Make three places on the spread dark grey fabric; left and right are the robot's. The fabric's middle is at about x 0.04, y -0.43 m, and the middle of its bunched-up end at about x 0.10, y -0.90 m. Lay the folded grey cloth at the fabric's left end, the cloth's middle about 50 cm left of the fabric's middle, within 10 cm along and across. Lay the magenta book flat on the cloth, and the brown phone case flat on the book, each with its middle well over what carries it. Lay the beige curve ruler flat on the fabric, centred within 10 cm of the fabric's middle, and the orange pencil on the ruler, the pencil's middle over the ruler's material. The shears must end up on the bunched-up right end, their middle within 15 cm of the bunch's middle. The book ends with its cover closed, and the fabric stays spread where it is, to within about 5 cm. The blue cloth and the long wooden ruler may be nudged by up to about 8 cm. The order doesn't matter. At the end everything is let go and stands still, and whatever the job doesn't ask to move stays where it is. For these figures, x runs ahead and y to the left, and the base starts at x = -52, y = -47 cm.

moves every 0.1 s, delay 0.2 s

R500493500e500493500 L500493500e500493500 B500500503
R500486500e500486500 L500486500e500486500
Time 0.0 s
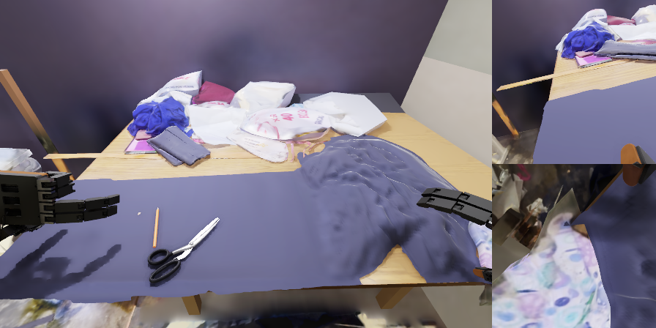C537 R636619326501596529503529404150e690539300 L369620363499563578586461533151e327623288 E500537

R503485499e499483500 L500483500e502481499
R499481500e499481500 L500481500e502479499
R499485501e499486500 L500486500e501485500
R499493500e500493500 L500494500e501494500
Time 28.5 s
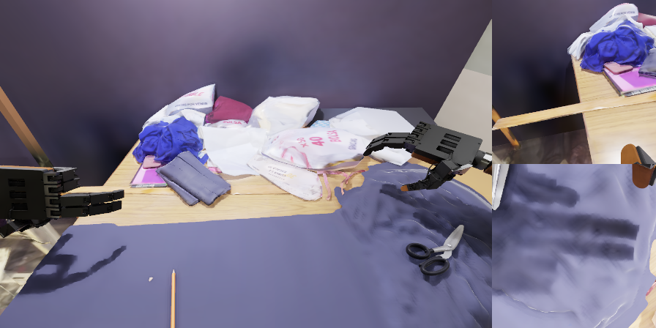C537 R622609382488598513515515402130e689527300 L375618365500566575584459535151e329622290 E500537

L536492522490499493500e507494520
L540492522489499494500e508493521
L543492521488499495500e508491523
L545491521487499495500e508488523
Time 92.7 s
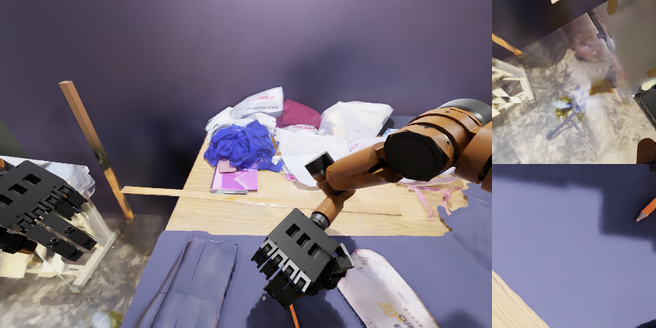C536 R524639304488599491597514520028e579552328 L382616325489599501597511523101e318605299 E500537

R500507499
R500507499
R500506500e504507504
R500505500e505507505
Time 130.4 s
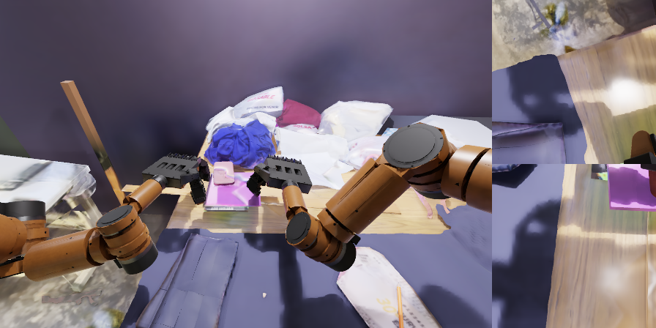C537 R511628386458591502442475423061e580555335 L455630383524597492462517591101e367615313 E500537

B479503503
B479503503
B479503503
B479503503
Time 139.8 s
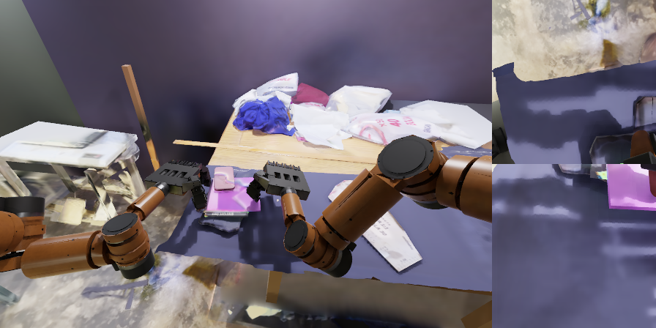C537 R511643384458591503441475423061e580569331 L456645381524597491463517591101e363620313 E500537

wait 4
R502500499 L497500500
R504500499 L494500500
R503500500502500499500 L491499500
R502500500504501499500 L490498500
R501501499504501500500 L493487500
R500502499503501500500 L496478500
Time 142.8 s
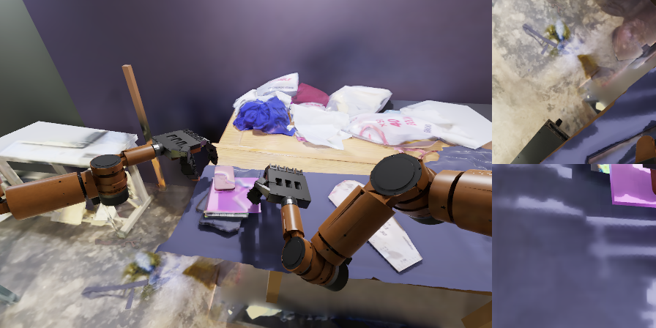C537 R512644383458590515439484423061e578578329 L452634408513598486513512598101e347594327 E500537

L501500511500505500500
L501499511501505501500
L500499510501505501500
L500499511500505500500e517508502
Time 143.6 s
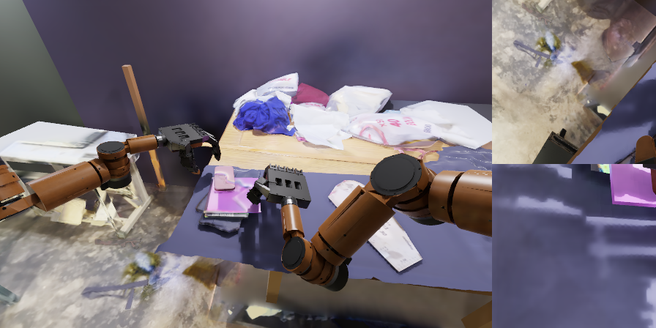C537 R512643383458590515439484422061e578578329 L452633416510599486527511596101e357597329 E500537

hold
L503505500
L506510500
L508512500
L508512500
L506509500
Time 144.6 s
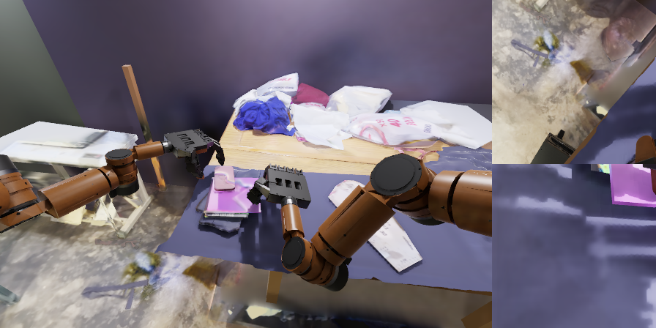C537 R512643383458590515439484422061e578579329 L456641417509599486527511596101e362601328 E500537

L501503488
L500501491
L500501491
L500500489
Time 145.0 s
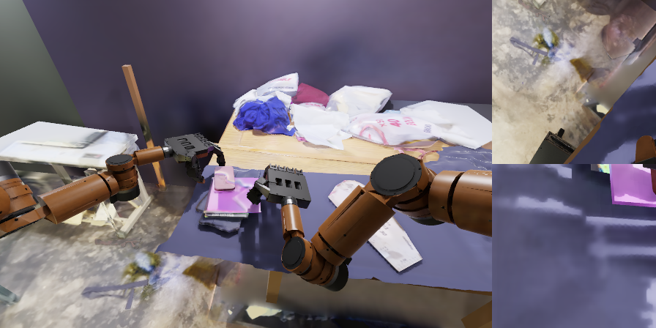C537 R512643383458590515439484422061e578579329 L456643414510599486527511596101e361604326 E500537

L500501490
L500501492
L500500492
L500500492
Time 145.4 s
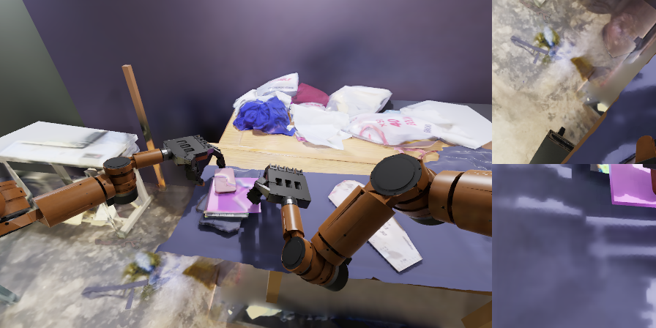C537 R512643383458590515439484422061e578579329 L457643409510599486527511596101e357605325 E500537

L500501493
L500501493
L501500494
L501500495
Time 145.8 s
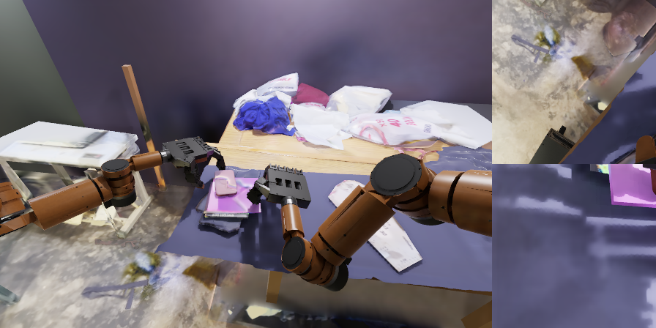C537 R512643383458590515439484422061e578579329 L457643406510599486527511596101e355605324 E500537

L500500495
L500500495
L500500496
L500500497
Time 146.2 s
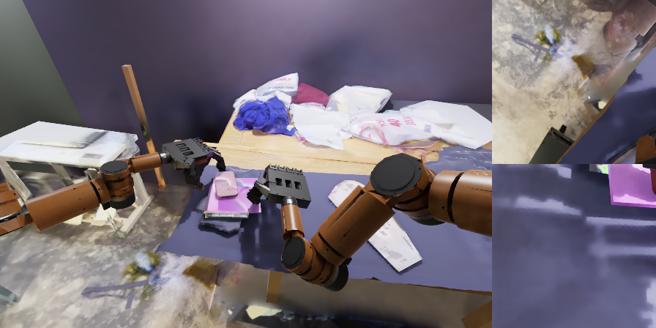C537 R512643383458590515439484422061e578579329 L457643404510599486527511596101e353605324 E500537

L500501497
L500501497
L500500497
L500500498
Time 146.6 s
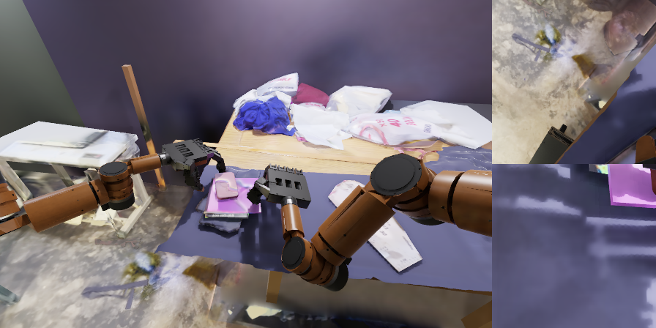C537 R512643383458590515439484422061e578579329 L457643402510599486527511596101e352605324 E500537

L500500498
L500500498
L500500498
L500500497
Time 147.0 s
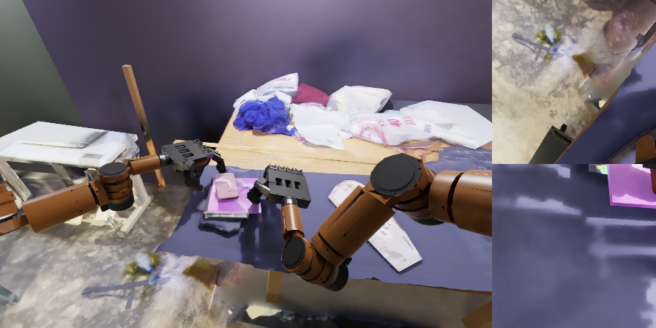C537 R512643383458590515439484422061e578579329 L457643402510599486527511596101e352605323 E500537

L500500497
L500500498
L500500498
L500500498
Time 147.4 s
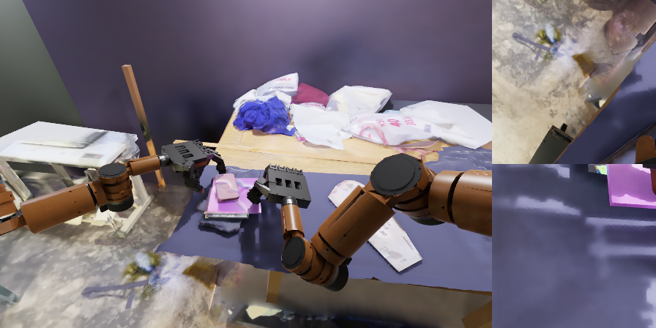C537 R512643383458590515439484422061e578579329 L458643401510599486527511596101e351605323 E500537

L500501498
L499501498
L499500499
hold
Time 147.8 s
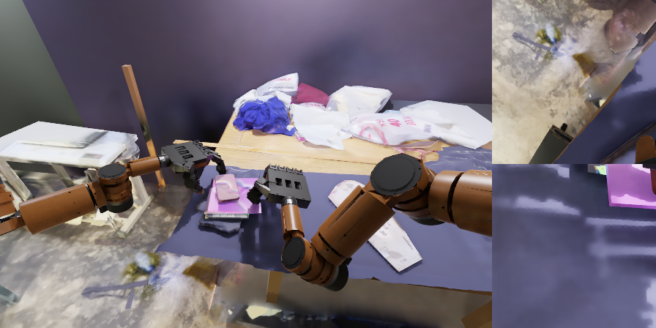C537 R512643383458590515439484422061e578578329 L458643400510599486527511596101e351605323 E500537

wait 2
R501497500 L500500505
R502494500 L500500510
R504491500 L501496509
R505490500 L501494506
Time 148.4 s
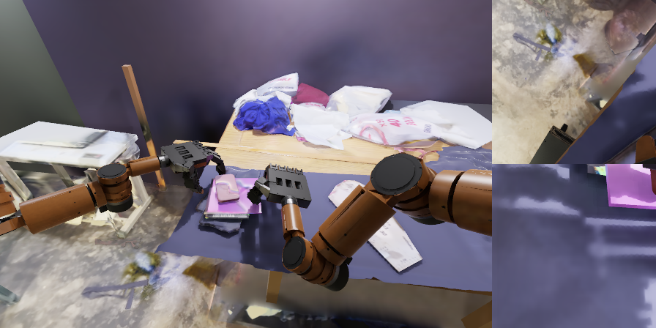C537 R512643383458590515439484422061e579578330 L457644401509599486527511596101e351605323 E500537

R508484501 L500490503
R511477500 L500487501
R512475501 L500486500
R512475501 L500486500
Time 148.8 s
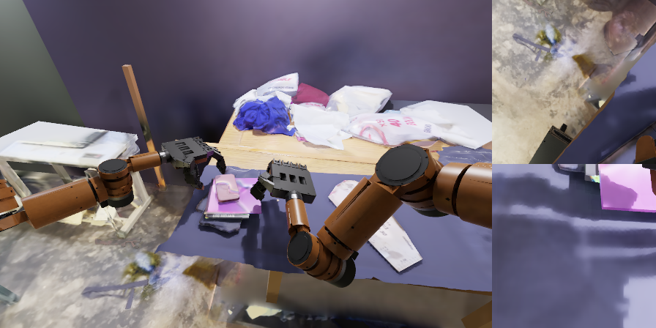C537 R515637383458590514439484422061e581573332 L457641403510598486527511596101e352602325 E500537

R515477501 L496486499
R518479501 L492487498
R519480500 L491488497
R519480500 L492488497
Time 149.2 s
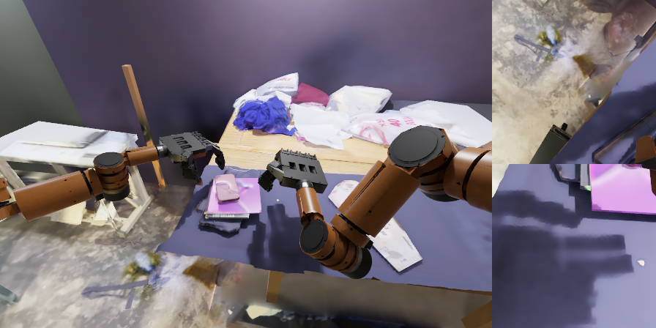C537 R521627383459590514439484423061e587565335 L456635402510599486527511596101e348596327 E500537

R511488501 L481488493
R503496501 L471488488
L471491490
L476493492
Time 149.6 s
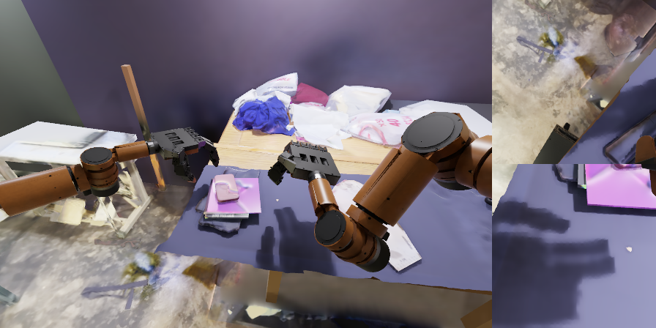C537 R527621383458590515439484423061e592560338 L448629399510599486527511596101e340591325 E500537

L483494493
Re497493498 L487496495
Re497493498 L493498498
L498500500
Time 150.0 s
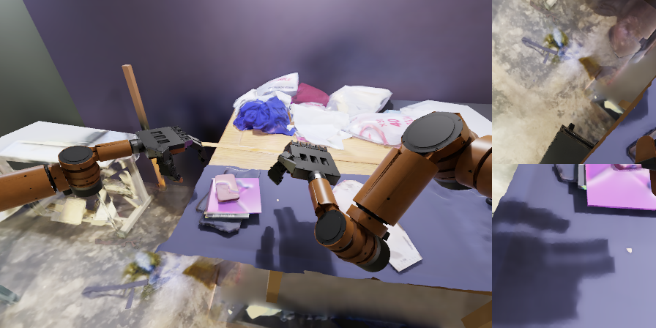C537 R527621383458590515439484423061e592559338 L441626396510599486527511596101e332588322 E500537

hold
hold
hold
hold
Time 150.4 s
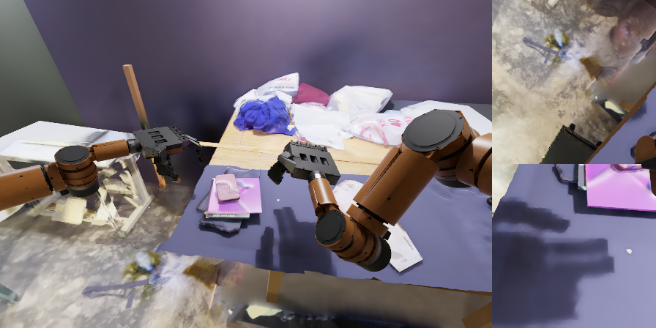C537 R527621383458590515439484423061e592558337 L440626396510599486527511596101e331587321 E500537

hold
hold
hold
hold
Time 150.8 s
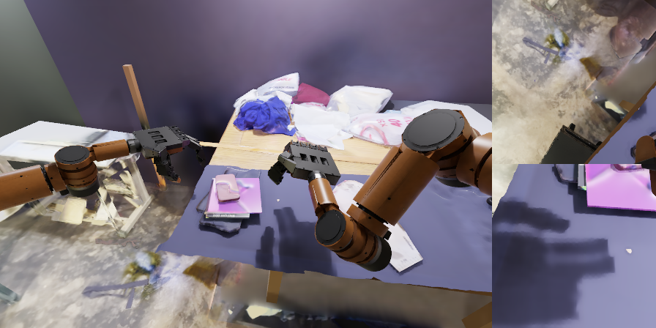C537 R527621383458590515439484423061e592558337 L440626396510599486527511596101e331587321 E500537

hold
hold
hold
hold
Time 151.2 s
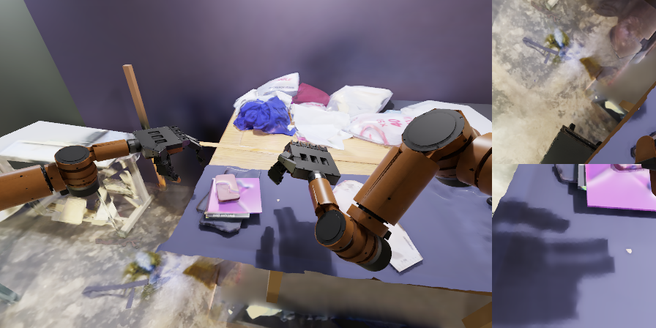C537 R527621383458590515439484423061e592558337 L440626396510599486527511596101e331587321 E500537

hold
hold
hold
hold
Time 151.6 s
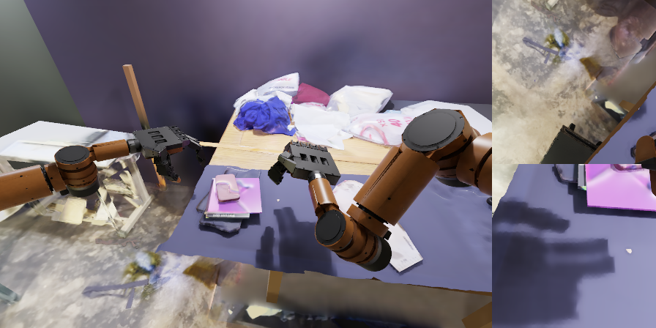C537 R527621383458590515439484423061e592558337 L440626396510599486527511596101e331587321 E500537

hold
hold
hold
hold
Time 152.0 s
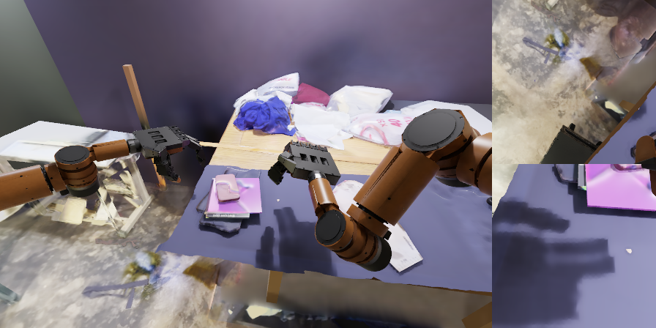C537 R527621383458590515439484423061e592558337 L440626396510599486527511596101e331587321 E500537

done
